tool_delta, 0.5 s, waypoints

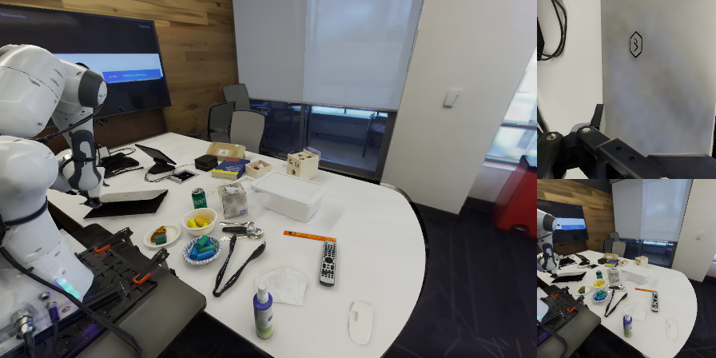R -815 575 953, 6 72 69, 6 69 -72, 88. Camera 678, -1 47 88, 100 3 0

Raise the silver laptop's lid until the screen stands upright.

R505375479503501499500
